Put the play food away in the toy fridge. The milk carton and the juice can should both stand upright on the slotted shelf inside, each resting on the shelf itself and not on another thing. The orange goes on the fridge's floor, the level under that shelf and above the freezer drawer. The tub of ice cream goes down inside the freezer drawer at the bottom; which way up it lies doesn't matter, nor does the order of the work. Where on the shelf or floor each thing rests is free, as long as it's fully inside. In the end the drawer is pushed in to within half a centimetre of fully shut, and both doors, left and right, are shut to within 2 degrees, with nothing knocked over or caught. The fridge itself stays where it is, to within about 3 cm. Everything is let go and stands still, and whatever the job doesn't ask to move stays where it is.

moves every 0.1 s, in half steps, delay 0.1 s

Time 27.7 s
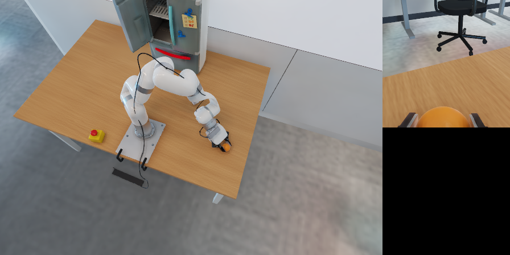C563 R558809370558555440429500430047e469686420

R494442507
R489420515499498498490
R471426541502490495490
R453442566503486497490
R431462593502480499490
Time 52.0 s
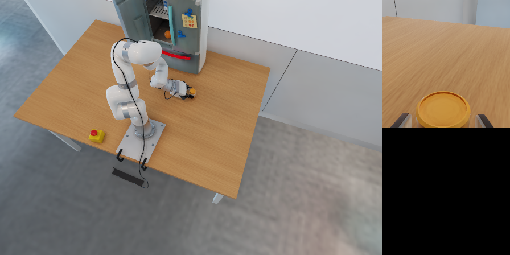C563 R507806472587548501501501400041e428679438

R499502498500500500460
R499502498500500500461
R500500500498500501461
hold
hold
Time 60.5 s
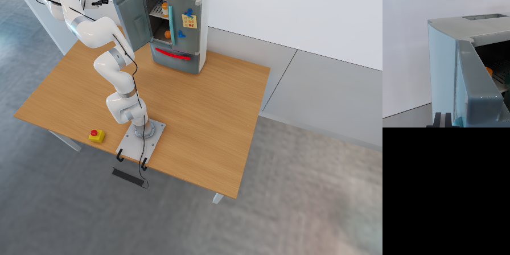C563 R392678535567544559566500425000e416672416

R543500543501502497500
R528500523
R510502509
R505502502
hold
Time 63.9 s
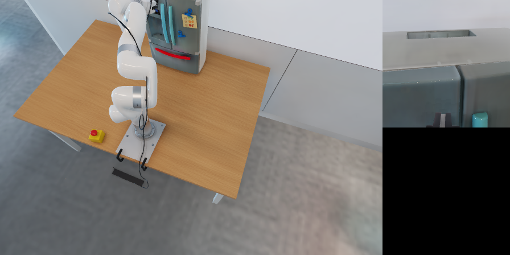C563 R456677520548543576584501446009e441679373

R464488447502498499540
R477492468502498499540
R490498485499500498540
R496498495500500500536
R498500501500500500520
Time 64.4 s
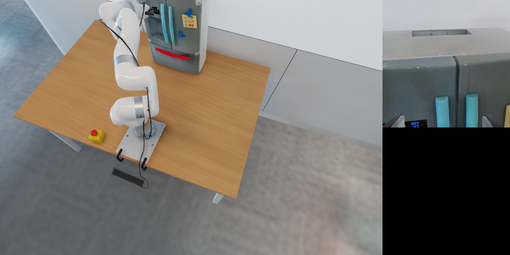C563 R451675512548542577585500447081e443683366

R498500501500500500508
hold
hold
hold
hold
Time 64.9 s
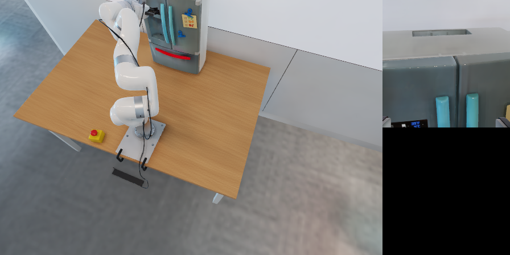C563 R451675512548542577585501447089e442683366

hold
hold
hold
hold
hold
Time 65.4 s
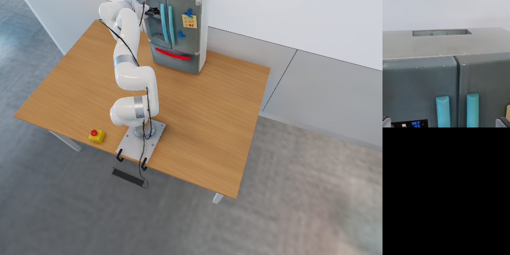C563 R451675512548542577585501447089e442683366

hold
hold
hold
hold
hold
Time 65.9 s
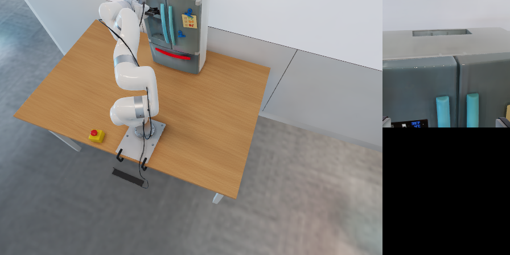C563 R451675512548542577585501447089e442683366

done
